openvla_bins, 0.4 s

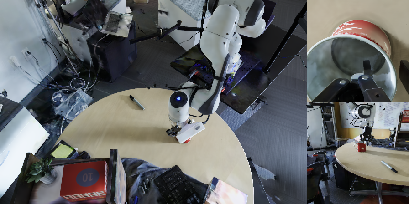R 136 166 1088, 11 52 85, -86 47 -18, 37. Camera 1048, 2 -58 -81

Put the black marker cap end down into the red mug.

112 100 109 129 123 127 132
